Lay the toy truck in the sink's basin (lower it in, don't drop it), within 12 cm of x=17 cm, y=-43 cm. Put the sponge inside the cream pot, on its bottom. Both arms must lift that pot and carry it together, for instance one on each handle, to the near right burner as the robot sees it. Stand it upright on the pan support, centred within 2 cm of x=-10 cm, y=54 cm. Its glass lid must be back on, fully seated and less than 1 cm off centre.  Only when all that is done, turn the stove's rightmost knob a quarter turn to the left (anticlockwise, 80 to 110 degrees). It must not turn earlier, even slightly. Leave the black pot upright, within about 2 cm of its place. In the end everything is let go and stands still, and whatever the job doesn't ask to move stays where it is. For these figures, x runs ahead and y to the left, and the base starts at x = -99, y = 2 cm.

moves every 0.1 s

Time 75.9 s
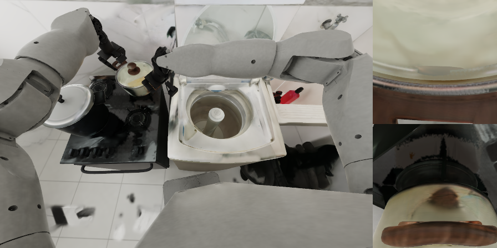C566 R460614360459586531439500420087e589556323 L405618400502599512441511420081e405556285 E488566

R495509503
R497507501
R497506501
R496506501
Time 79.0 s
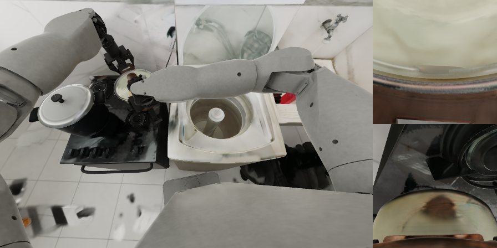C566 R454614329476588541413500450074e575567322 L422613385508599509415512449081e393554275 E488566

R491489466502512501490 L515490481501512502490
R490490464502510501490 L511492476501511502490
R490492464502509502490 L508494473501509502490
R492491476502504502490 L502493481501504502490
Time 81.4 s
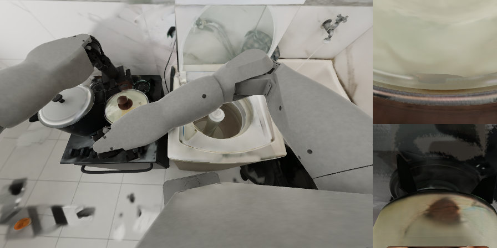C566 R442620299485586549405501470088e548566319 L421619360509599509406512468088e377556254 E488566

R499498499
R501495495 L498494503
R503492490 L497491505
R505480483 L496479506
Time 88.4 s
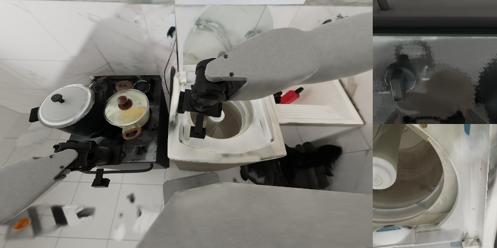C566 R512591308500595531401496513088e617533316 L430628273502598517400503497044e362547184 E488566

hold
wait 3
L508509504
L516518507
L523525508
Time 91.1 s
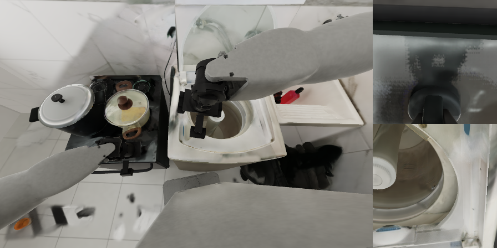C566 R512591308500595531401496513088e617533316 L441647282503598518401505489013e363561203 E488566

L499499500499470495500
L499499499499464494500
L498499499499457493500
L497499500498454492500
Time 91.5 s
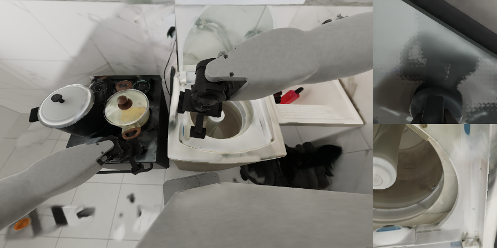C566 R512591308500595531401496513088e617533316 L441647282503598518421514440014e363561203 E488566

L497500499498452492500
L497499498498452492500
L497499498498453493500
L496499498497454493500e502507495
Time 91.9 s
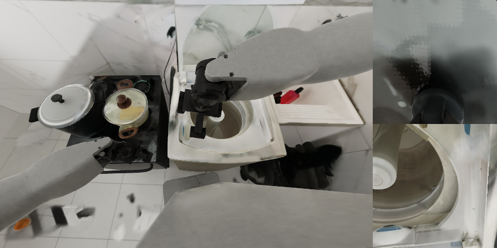C566 R512591308500595531401496513088e617533316 L441647283504598519474519405015e363562202 E488566

L495500498497461495500e502508494
L496500497498462495500
L495500496498474497532
L495500496498491500532
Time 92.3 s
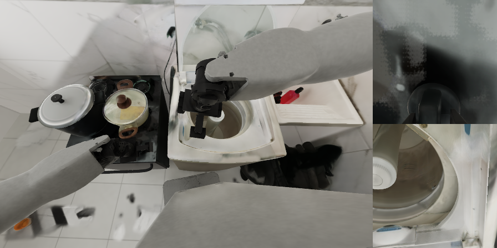C566 R512591308500595531401496513088e617533316 L440646282502599517513516402032e363564201 E488566

L498500499500499501522
hold
L501499502
L501499502
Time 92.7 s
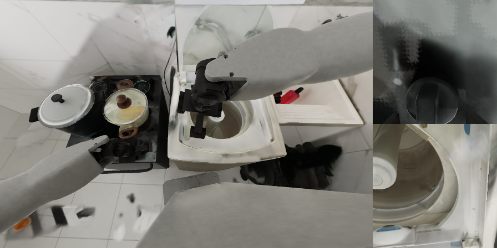C566 R512591308500595531401496513088e617533316 L439646282502599517513516402045e363563200 E488566

hold
L499498497505500500500
L497497492510500500500
L495490481509500499500
L491484477506500500500
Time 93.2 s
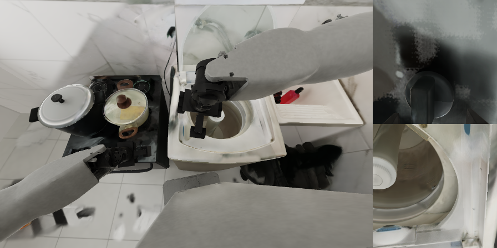C566 R512591308500595531401496513088e617533316 L439644279502596529513528405045e362558194 E488566

L490473478502500500500
L491466481499499500500
L492461486496499501500
L494460490494500501500
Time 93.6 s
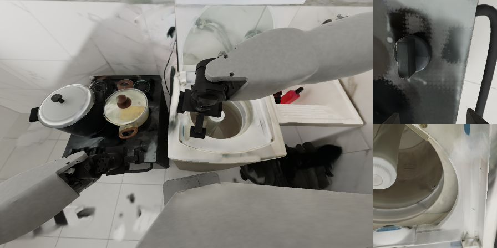C566 R512591308500595531401496513088e617533316 L436631271502597526513525404045e361547185 E488566

L496464495494500500500
L498468498496499500500
L499481499
L499492500
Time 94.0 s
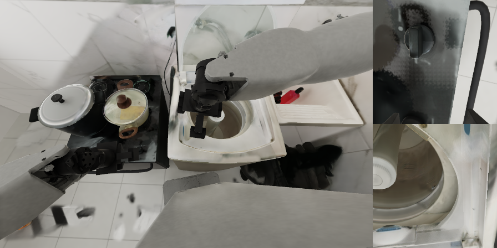C566 R512591308500595531401496513088e617533316 L436621271502598522513521403045e361543184 E488566

hold
hold
hold
hold
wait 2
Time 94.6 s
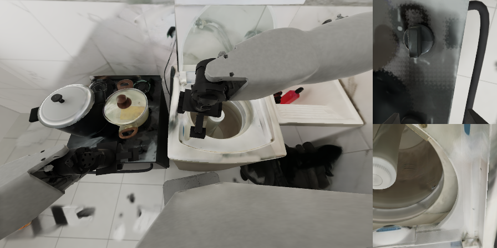C566 R512591308500595531401496513088e617533316 L436621271502598521513521403045e361543184 E488566

hold
hold
hold
hold
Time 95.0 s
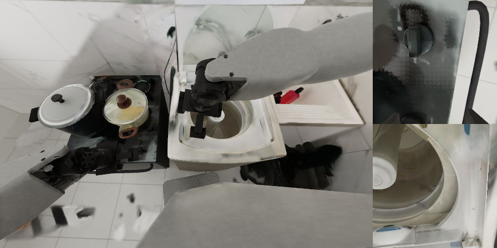C566 R512591308500595531401496513088e617533316 L436621271502598521513521403045e361543183 E488566

hold
hold
hold
hold
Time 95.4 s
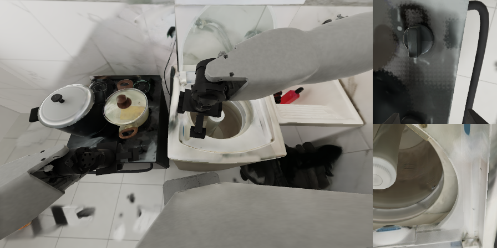C566 R512591308500595531401496513088e617533316 L436621271502598521513521403045e361543183 E488566

done
